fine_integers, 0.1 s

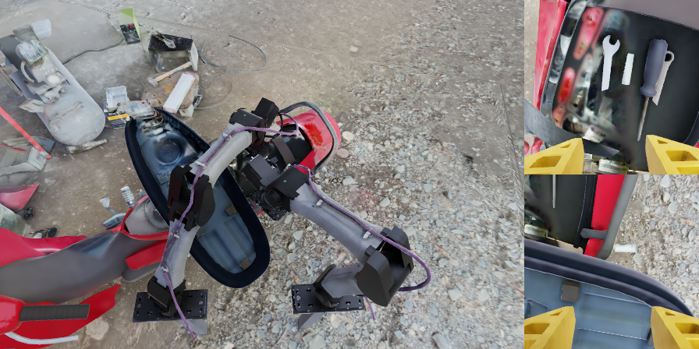R 233 -62 770, 38 8 -92, -62 -72 -32, 44. L 452 -36 743, 41 -4 -91, -68 -69 -27, 36. Camera -171 -18 1530, 55 -4 -83, -5 -100 1
23255,-6179,76996,-26814,10611,-4813,4405,45178,-3583,74291,-27088,11833,-6027,3566

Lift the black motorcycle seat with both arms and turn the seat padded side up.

24987,-4468,75822,-27305,7091,-5597,4946,44365,-332,77228,-27641,7980,-7001,4244
